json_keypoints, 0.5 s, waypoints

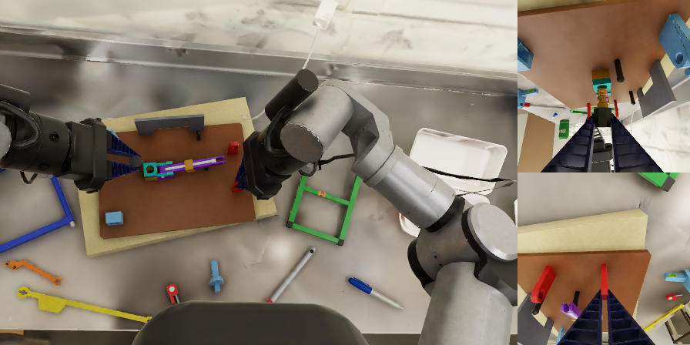R 391 -60 90, -4 26 -96, -99 -16 0, 8. L 409 138 125, 15 -62 -77, 99 12 9, 21. Camera 142 10 878, 32 -13 -94, 1 -99 14
{"right": {"points": [395.9, -90.9, 206.1, 404.4, -57.6, 90.3, 376.9, -61.9, 90.4]}, "left": {"points": [391.8, 212.8, 217.7, 429.6, 140.8, 127.1, 388.8, 136.0, 123.2]}}

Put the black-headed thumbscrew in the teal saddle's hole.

{"right": {"points": [395.8, -91.0, 206.2, 400.6, -58.3, 90.4, 380.8, -61.4, 90.4]}, "left": {"points": [400.4, 203.7, 208.1, 424.6, 123.6, 121.6, 404.8, 120.6, 121.1]}}
